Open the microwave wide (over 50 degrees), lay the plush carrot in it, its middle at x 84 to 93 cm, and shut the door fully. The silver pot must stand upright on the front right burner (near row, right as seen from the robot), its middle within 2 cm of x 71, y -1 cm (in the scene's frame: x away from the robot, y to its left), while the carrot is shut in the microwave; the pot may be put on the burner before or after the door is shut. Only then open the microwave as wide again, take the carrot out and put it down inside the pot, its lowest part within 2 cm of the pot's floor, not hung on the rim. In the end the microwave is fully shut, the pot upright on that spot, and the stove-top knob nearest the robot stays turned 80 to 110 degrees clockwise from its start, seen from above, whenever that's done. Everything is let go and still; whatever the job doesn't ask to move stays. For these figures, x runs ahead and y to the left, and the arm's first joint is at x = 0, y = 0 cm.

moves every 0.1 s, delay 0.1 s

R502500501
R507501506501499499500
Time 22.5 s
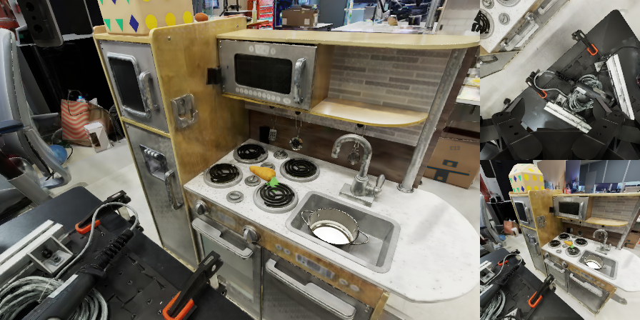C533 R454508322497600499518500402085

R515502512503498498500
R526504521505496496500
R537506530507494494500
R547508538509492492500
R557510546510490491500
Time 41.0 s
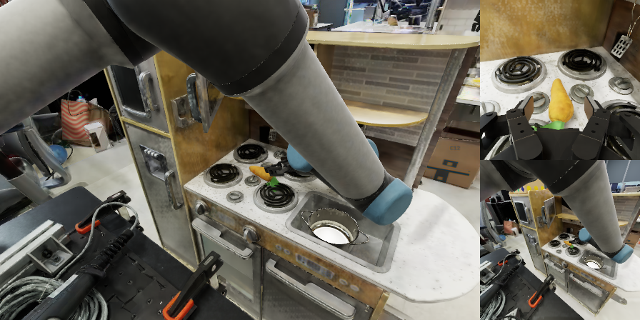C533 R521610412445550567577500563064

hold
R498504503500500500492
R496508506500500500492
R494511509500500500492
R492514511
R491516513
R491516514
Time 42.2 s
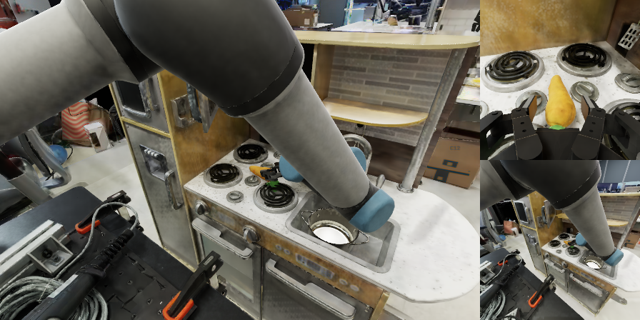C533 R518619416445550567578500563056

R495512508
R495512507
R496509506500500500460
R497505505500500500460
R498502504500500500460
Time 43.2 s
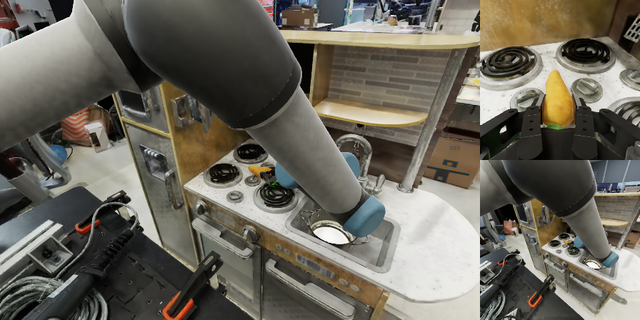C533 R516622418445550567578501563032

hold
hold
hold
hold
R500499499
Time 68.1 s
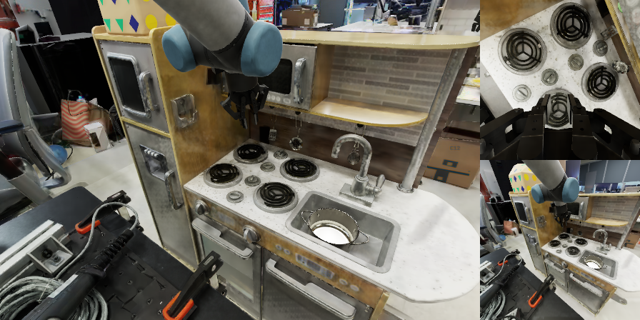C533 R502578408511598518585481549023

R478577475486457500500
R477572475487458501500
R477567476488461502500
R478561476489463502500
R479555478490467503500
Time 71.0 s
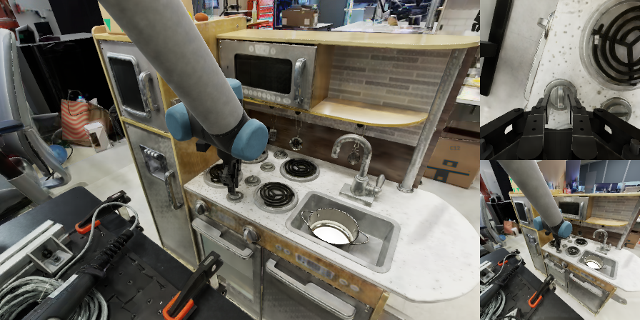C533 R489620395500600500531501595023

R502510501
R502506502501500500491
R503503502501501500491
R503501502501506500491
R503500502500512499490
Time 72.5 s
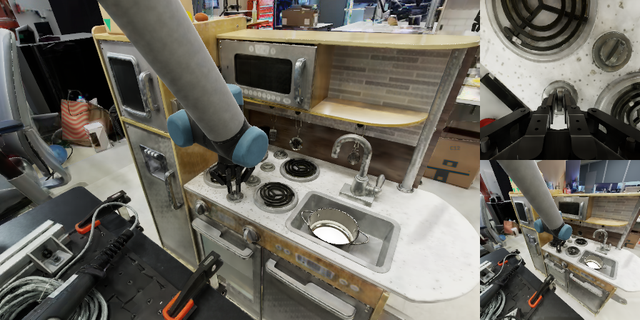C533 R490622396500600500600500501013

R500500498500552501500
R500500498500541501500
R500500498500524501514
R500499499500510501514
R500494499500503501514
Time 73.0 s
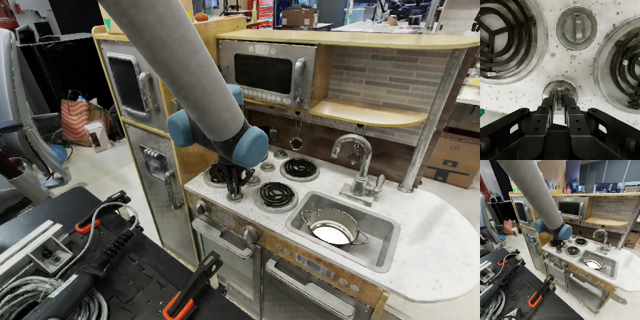C533 R490622395500600500591500458013

R500488499500500500514
R500472499500499500505
R501456500
R501460500
R502468500
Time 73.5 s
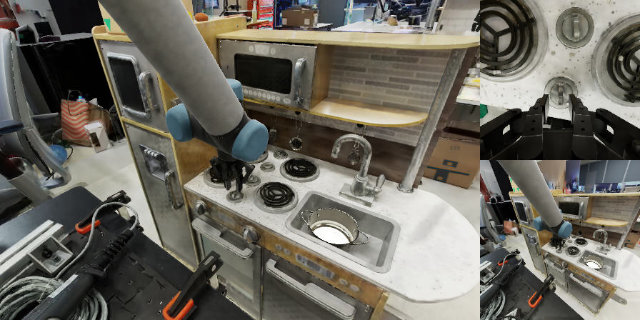C533 R490616395500600500591500458027

R502479500
R502487500
R502492501
R502494501
R502496501
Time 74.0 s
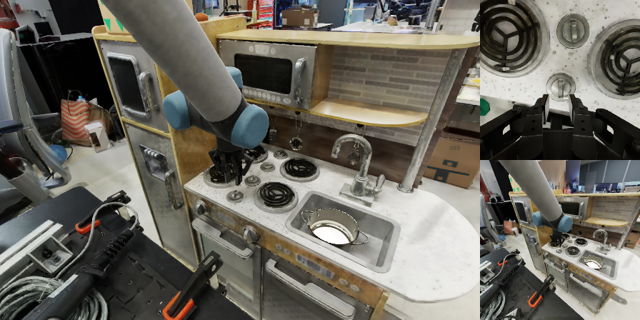C533 R490611395500600500591500458027

R501497500
hold
hold
hold
hold
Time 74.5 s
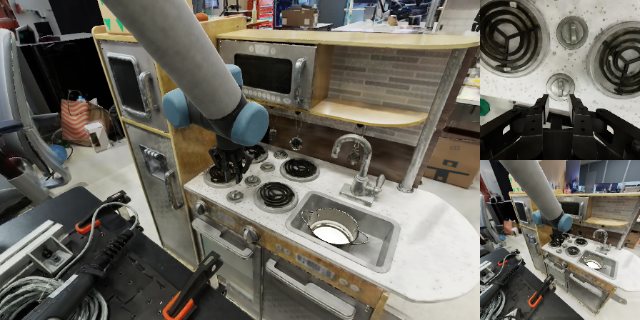C533 R490610395500600500591500458027

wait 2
R504502500
R513504500501498502500
R528507500503495504500
R546510498506492506500
R565514496509488508500
R583516491513485509500
R598518485516482508500
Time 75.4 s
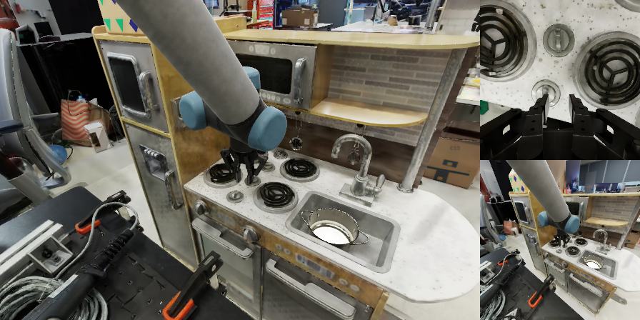C533 R505613394494600507594508467027

R609518478519481507500
R617518469522480505500
R620517461524480503500
R620515454524481500500
R615513449524482498500
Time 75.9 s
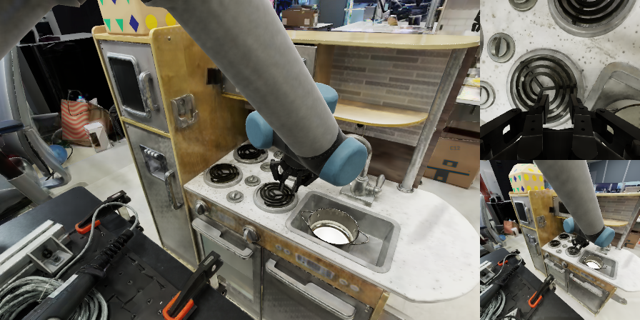C533 R536617386486596525598517488027

R606511447523484496500
R592509448520486495500
R575508454517489494500
R555506464513492495500
R535505476508495497500
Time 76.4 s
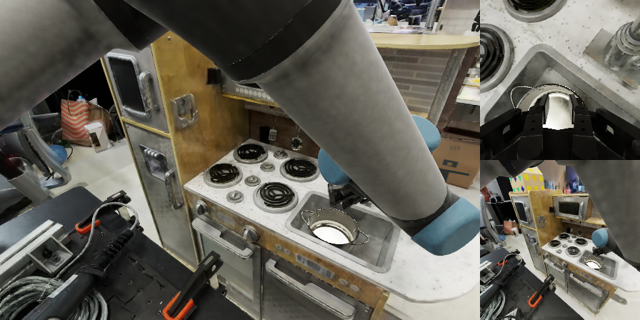C533 R565619371486589542599513506027

R520504486505497498500
R510504493
R504503497
R501503499
R500503500
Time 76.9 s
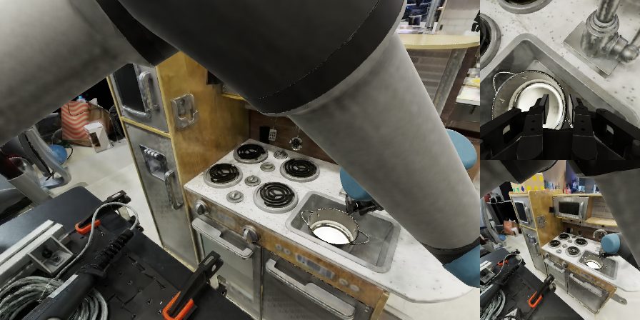C533 R570619368486588546599511509027

R500503500
R499502501
R499501500
R499501500
R500500500
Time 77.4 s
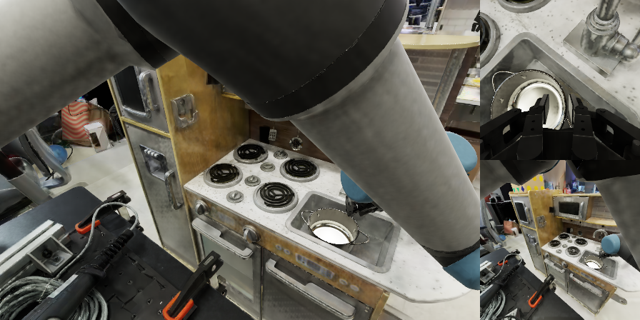C533 R570620368486588546599511509027

hold
R501506501
R501511501
R502514502
R502518502
R502520502
R502517502
R501518501
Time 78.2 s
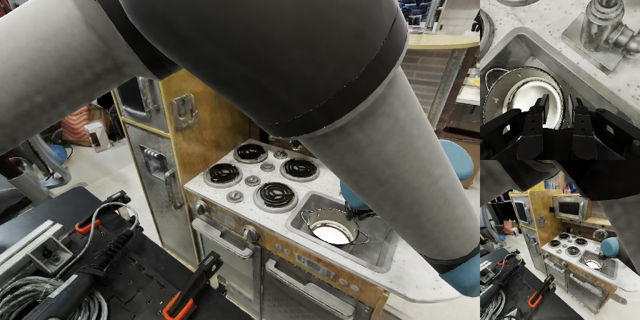C533 R570625368486588546599511509027

R501519501
R500515501
R500517501
R500518501
R500515501
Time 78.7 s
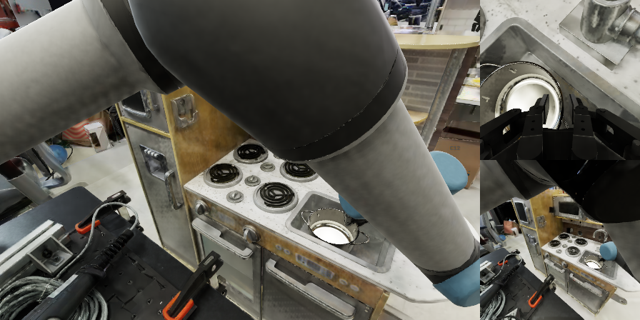C533 R570631368486588546599511509027

R500510501500500500474
R501506501500500500474
R501503501500500500474
hold
R500500501500500500484
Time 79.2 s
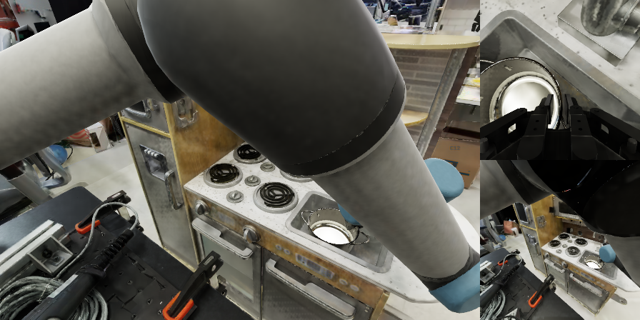C533 R570633368486588546599512509007

R500500501500500500493
R499500501500500500493
R499500501500500500493
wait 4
R499484500
R499469500
R499448500
R499430501
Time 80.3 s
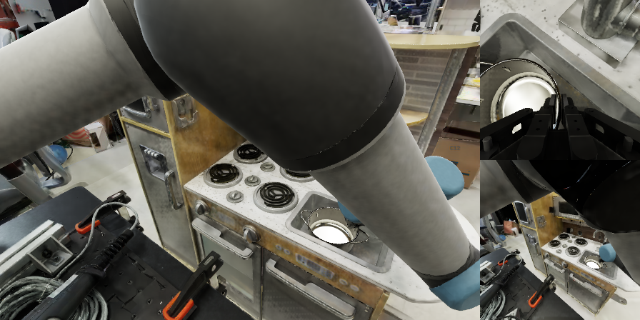C533 R570628368485588546599512509007

R492421506
R484416510
R485434509
R488453507
R493471504
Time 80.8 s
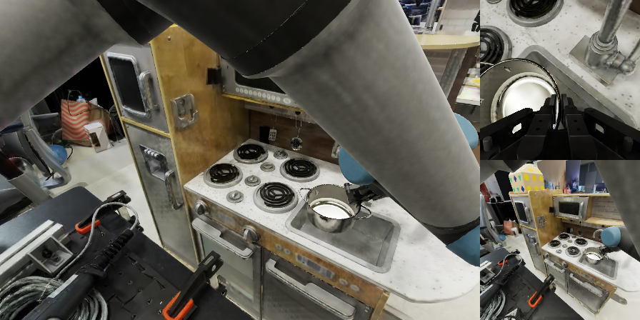C533 R567609370485588546599512509007

R497483502
R500490501
R501496500
R502501499
R502504499
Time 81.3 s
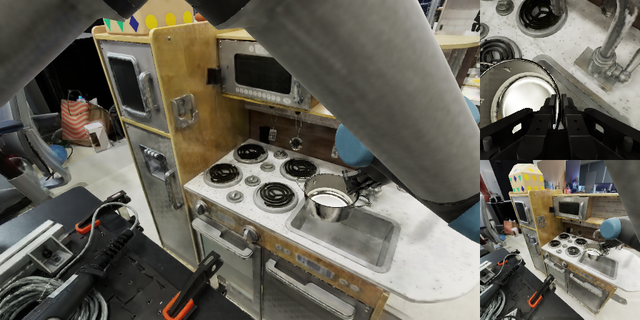C533 R565604371486588546599511509007

R502505499
R502505499
R502505499
R501504499
R501503499
R501502499
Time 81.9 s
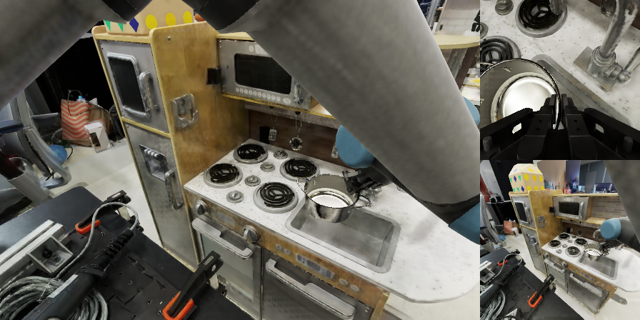C533 R566605371486588546599511509007

hold
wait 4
R496500504500501500493
R486502512499505500493
R470505524498510500493
R453506537498516500493
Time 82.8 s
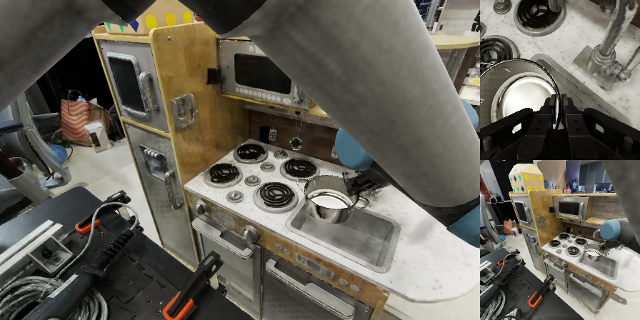C533 R565606372487588546599512506007

R437505546498520499493
R425503550499523499493
R421500549501524499493
R425497543502522500493
R439496533502518500493
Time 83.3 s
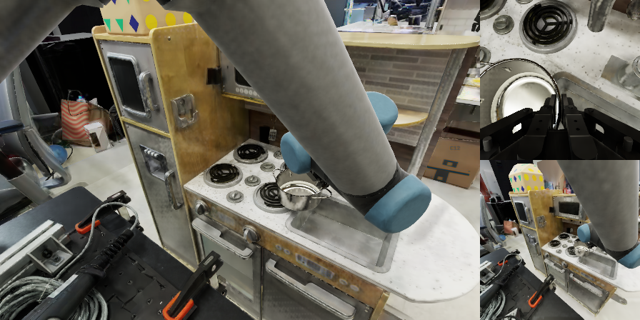C533 R545608385497588547598511484007

R457495522502512500493
R474495513501507500493
R485496507501504500493
R492496504
R495497503
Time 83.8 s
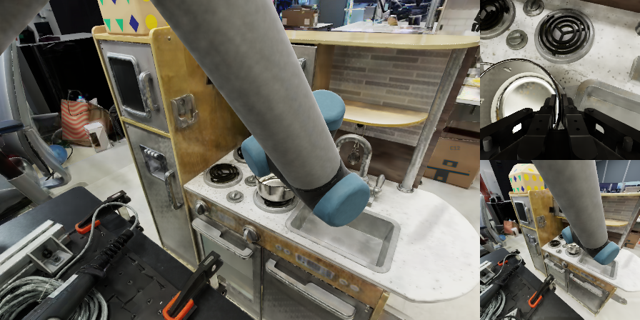C533 R536608390502588548596512474007

R497497502
R497497502
R498498501
R499498501
hold
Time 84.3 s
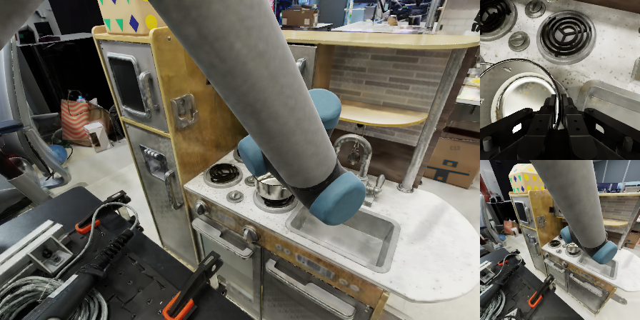C533 R535607391502588548596512474007

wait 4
R501505499
R501510500
R501513500
R501516500
R501515499
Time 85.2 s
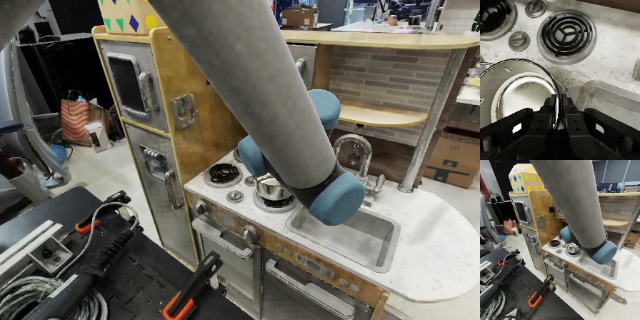C533 R535608391502588548596512474007

R500514499
R500511499
R500509499
R501507499500500500517
R501506499500500500517
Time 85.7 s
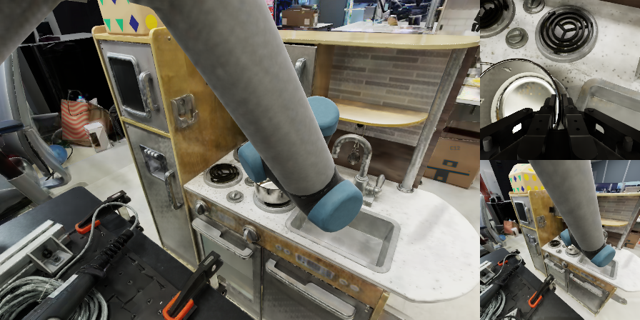C533 R535611391502588548596512474007

R501504499500500500519
R501503500500500500519
R501491499500500500513
R500479499
R500463499
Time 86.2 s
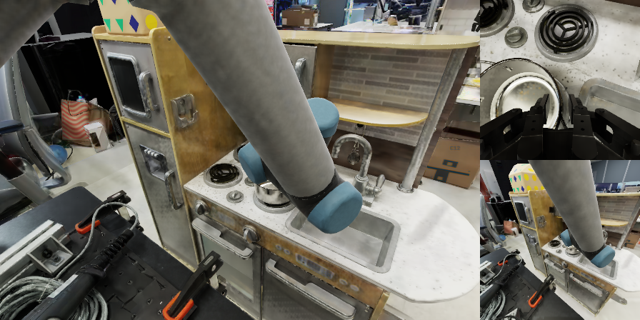C533 R535611391502588548596512474026

R500450499
R500457499
R500468499
R500480499
R500489499
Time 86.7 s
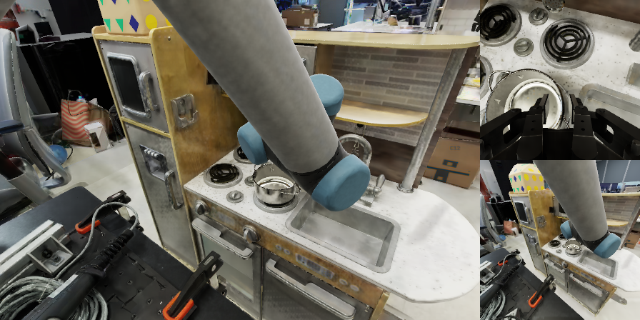C533 R535600391502588548596512474026

R500495499
hold
hold
R500503500
R500503500
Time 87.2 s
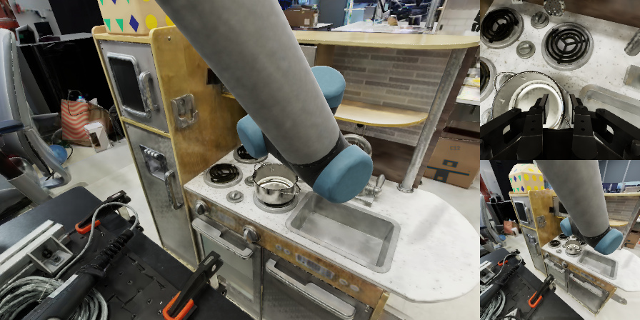C533 R535597391503588548596511474026

R500503500
R500503500
R500503500
R500503500
R500502500
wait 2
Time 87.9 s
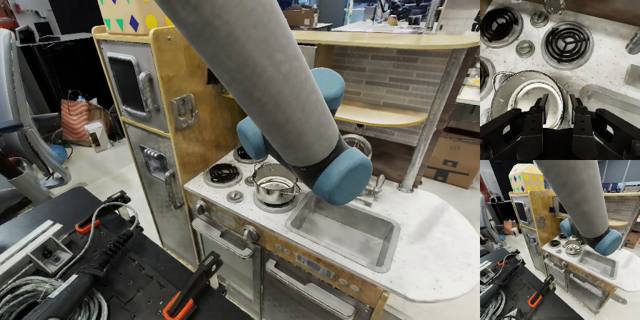C533 R535598391502588548596512474026

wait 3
R501492503501501498500
R503475510503505495500
R505448519508510489500
R504417529514515484500
R500388536520519481500
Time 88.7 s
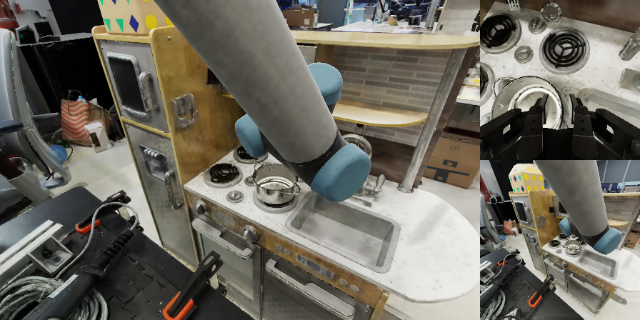C533 R536592393510585551595508470026

R494369538526521479500
R492393529521517484500
R485392526523516485500
R481401520522513487500
R481416516519510490500
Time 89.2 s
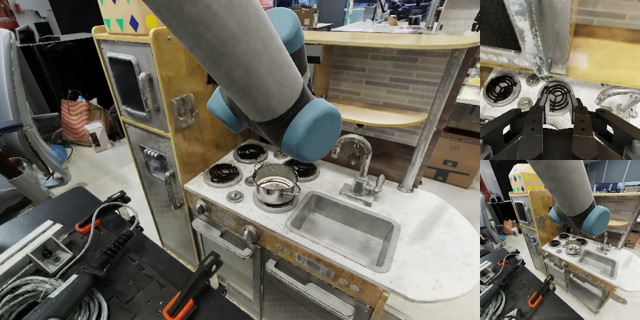C533 R535559403535568564588499452026

R485439511514507493500
R489461507509504496500
R492478504505502498500
R494489502
R495494502
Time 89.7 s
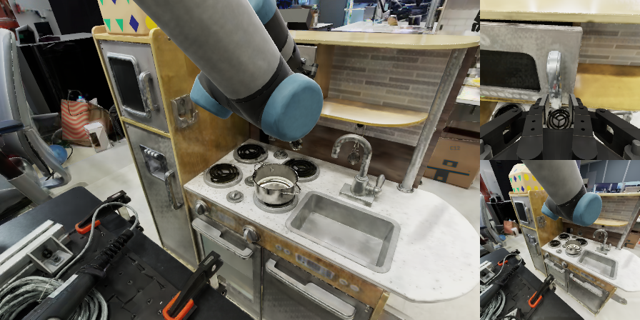C533 R533545405543558569585500447026

R496496501
R497497501
R498498501
hold
hold
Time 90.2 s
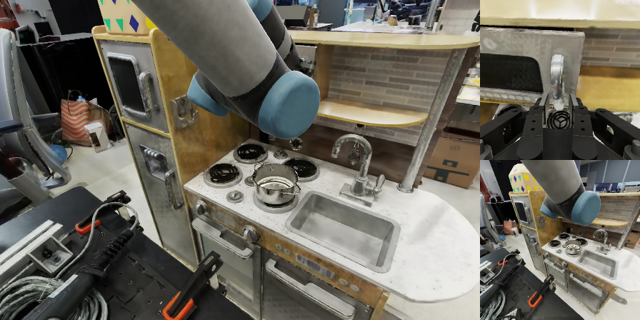C533 R531543405543557570585500447026

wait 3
R503504504
R506508508
R508510511
R509513514
R510514516
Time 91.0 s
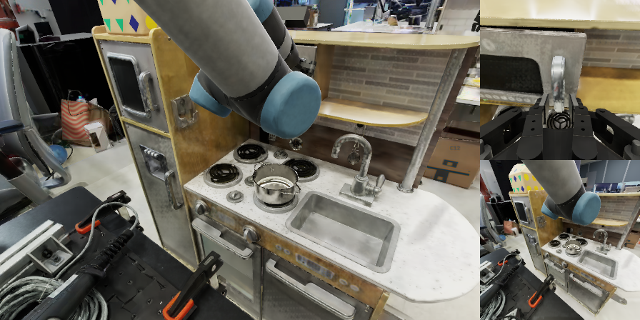C533 R533545408543557570585500447026

R510515517
R508512513
R505509509
R503506505
R502505503
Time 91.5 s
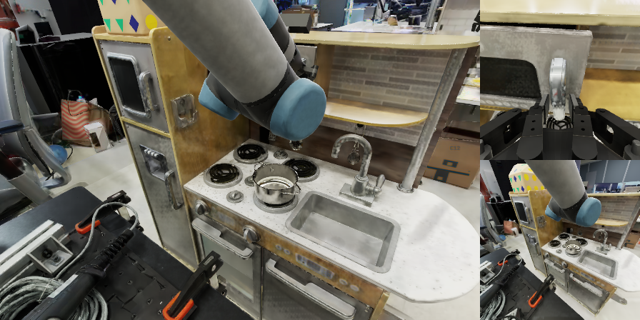C533 R535547411543557570585500447026

R501504501500500500493
R501503501500501500493
R500503500500501500489
R500502500500501500489
R499501499500501500479
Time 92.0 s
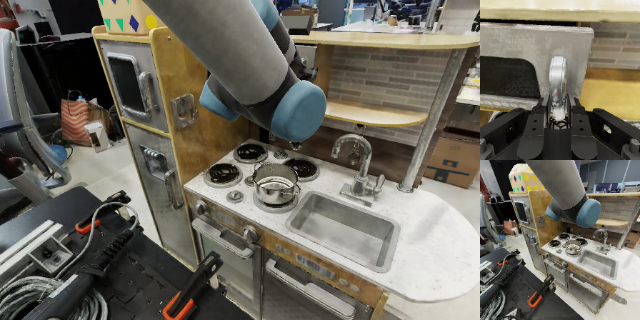C533 R535548411544557569585500447019

R498500498500501500481
R493499492500502500482
R489499488500504500482
R485499485500506500482
R483499483500507500490
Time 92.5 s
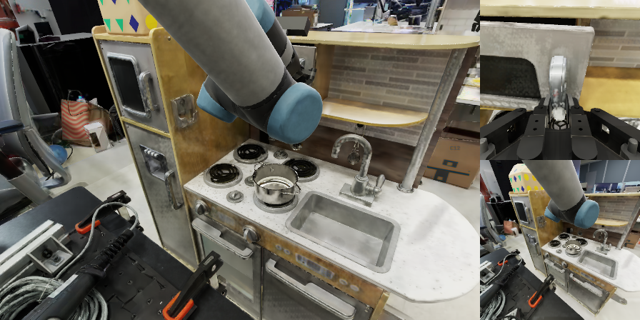C533 R533548410545557568583500445018

R482499482500507500490
R484499484500506500490
R483499484500507500490
R482499484500507501490
R481499484500508501490
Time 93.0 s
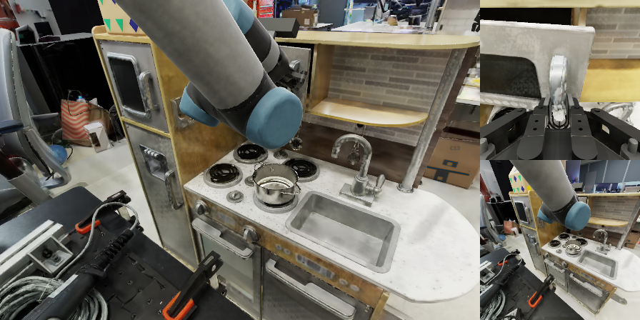C533 R529548405550557565579500439018

R483499486500507501490
R482499486500507500490
R481499486500507500490
R480499485500507500490
R482499487500506500490
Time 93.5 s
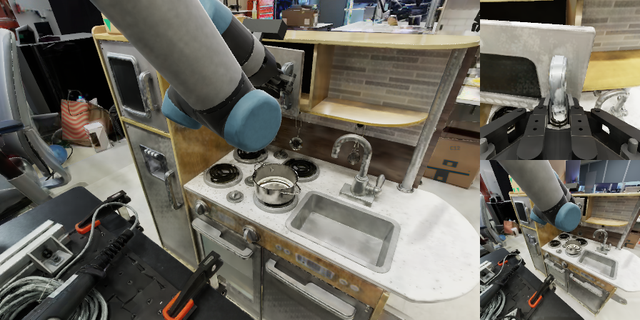C533 R524548401555557561574500433018

R481499487500507500490
R480499487500507500490
R479499486500507501490
R481499488500507501490
R480499488500507501490
